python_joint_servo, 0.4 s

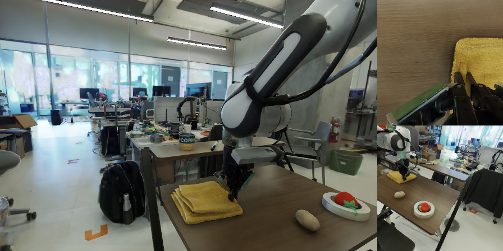R joints 17 58 -4 -87 6 145 12, 669 156 30, 0 0 -100, 5 100 0, 9. Camera 237 499 341, 91 -39 -17, -39 -92 3
arm.servo_j([0.292, 1.005, -0.078, -1.520, 0.096, 2.525, 0.212])
arm.gripper.move(0.009)

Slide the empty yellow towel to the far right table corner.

arm.servo_j([0.290, 1.008, -0.075, -1.516, 0.093, 2.524, 0.218])
arm.gripper.move(0.000)
